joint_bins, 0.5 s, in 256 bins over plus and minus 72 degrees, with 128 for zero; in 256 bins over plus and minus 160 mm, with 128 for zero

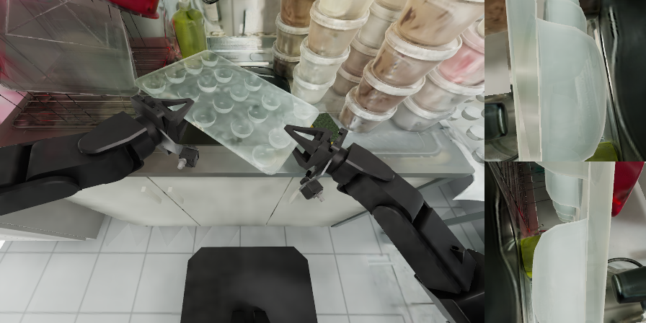R joints 2 30 22 -123 50 15 -17, 454 -70 102, 59 80 9, 9 -17 98, 16. L joints 48 -62 -79 128 -31 -2 -31, 499 134 132, 80 -57 -17, -9 17 -98, 16. Torso joints 60. Base. Camera 219 25 398, 49 0 -87, -1 -100 0

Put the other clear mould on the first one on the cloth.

128 128 128 128 128 128 128 0 128 128 128 128 128 128 128 163 128 128 128 128
